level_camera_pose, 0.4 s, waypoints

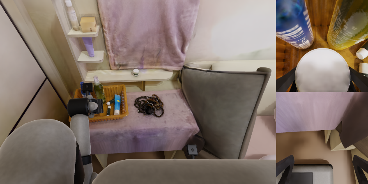R 225 701 217, 1 74 67, 100 0 -1, 89. L -222 552 428, -9 78 62, 99 -1 14, 62. Base. Camera 589, 0 72 70, 100 0 0
R556675304501574567600500499089 L444638357491578562599499514062 B500500500

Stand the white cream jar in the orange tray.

L444638357492578562599499514077
